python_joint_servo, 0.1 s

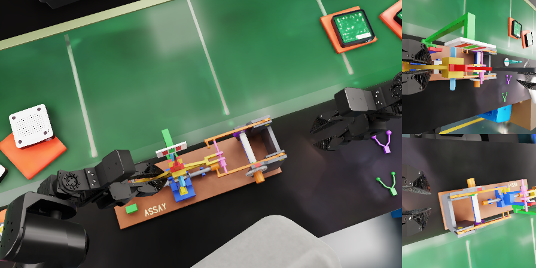R joints -79 -96 93 -126 -35 23 52, 328 -301 207, 9 49 -87, 99 -17 0, 23. L joints -17 45 -25 -133 5 54 -69, 351 61 221, 1 -71 -71, -100 -2 0, 8. Camera 153 38 1142, 28 -9 -96, -32 -95 0
right.servo_j([-1.373, -1.673, 1.631, -2.190, -0.607, 0.397, 0.916])
right.gripper.move(0.023)
left.servo_j([-0.298, 0.792, -0.435, -2.330, 0.088, 0.941, -1.196])
left.gripper.move(0.008)

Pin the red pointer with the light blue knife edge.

right.gripper.move(0.024)
left.servo_j([-0.344, 0.775, -0.461, -2.269, 0.079, 0.915, -1.210])
left.gripper.move(0.000)
